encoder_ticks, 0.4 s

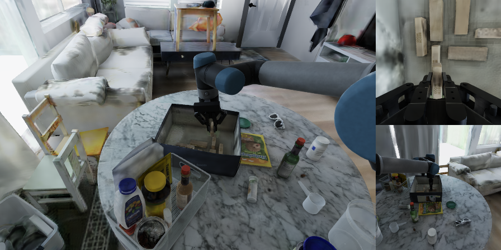R joints -192 -40 58 -100 -99 -140, 766 -68 80, -17 -13 -98, 76 61 -21, 14. Camera 376 437 585, 57 -54 -62, -66 -75 4
-138,1590,2705,916,920,454,14

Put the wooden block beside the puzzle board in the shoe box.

-128,1667,2631,915,922,469,0
